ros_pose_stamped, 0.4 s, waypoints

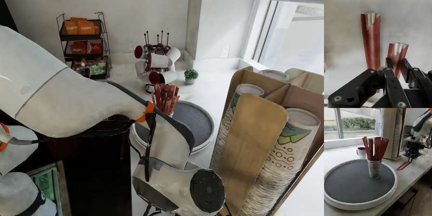R 432 -269 41, 10 42 -90, -97 25 1, 16. Camera 251 -504 633, 43 70 -57, 85 -53 0
pose: {position: {x: 0.4324, y: -0.2690, z: 0.0405}, orientation: {x: -0.595, y: 0.773, z: 0.139, w: 0.170}}
gripper: {position: 0.0159}

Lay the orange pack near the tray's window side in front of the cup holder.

pose: {position: {x: 0.4327, y: -0.2846, z: 0.0214}, orientation: {x: -0.614, y: 0.762, z: 0.132, w: 0.160}}
gripper: {position: 0.0030}
